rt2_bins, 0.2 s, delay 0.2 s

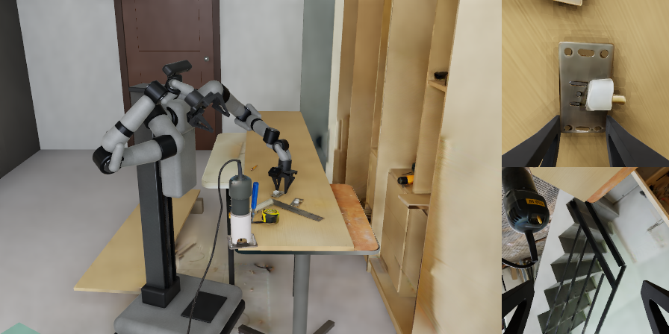R 283 -245 396, 77 4 -64, 29 87 40, 89. L 406 125 14, -5 -18 -98, -98 19 1, 37. Camera 908 -1659 795, -32 88 -34, 94 34 0

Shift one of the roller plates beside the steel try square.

0 128 128 128 128 128 128 3 128 128 128 128 126 128 107
